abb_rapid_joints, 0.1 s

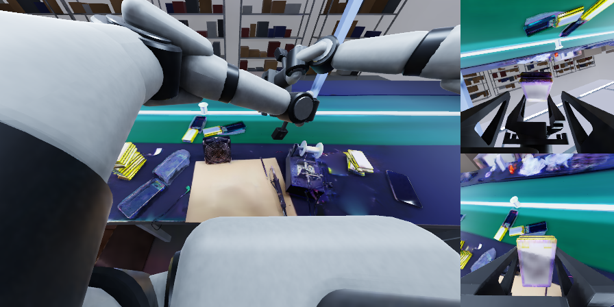R joints -90 43 -75 -86 121 25 19, 621 -89 289, 70 34 -63, 23 -94 -25, 60. L joints -92 8 -85 -99 -68 8 -93, 546 -101 261, 88 30 -36, -23 94 24, 89. Torso joints 520. Base. Camera 65 61 494, 70 -1 -72, -1 -100 0
T_ROB_R: MoveAbsJ [-89.5,42.5,-75.0,-86.2,121.3,25.4,19.3], vmax, fine, tool0;
T_ROB_R: g_MoveTo 60.3;
T_ROB_L: MoveAbsJ [-92.1,8.2,-85.3,-99.4,-68.2,8.0,-92.8], vmax, fine, tool0;
T_ROB_L: g_MoveTo 89.2;
Set_torso [520.0];
Set_base [0.0,0.0,0.0];

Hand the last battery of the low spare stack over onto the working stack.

T_ROB_R: g_MoveTo 19.5;
T_ROB_L: MoveAbsJ [-92.9,7.2,-88.0,-94.9,-67.2,8.8,-89.1], vmax, fine, tool0;
T_ROB_L: g_MoveTo 90.0;
